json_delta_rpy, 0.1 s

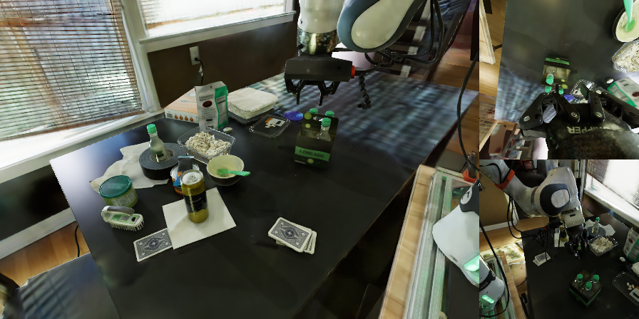R 429 -142 238, 11 -31 -94, 93 37 -2, 58. Camera 190 486 526, 50 -63 -60, -80 -60 -4

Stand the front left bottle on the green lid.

{"arm": {"position": {"x": -4.6, "y": -4.7, "z": -3.0}, "rotation": {"roll": 0.0, "pitch": 0.0, "yaw": -1.0}}}
